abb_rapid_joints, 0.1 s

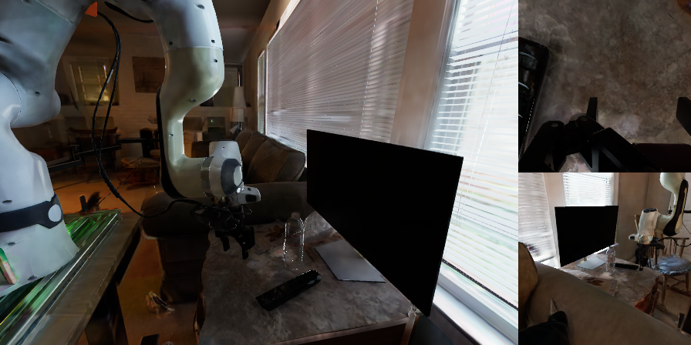R joints -6 36 5 -136 -70 173 28, 435 69 96, 7 -4 -100, -63 77 -8, 76. Camera 359 -484 509, 25 93 -27, 97 -26 1
MoveAbsJ [-6.2,36.4,5.5,-136.2,-69.6,173.1,28.3], vmax, fine, tool0;
g_MoveTo 75.9;

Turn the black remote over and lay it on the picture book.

MoveAbsJ [-13.2,37.4,7.9,-134.7,-62.8,172.6,22.5], vmax, fine, tool0;
g_MoveTo 75.7;
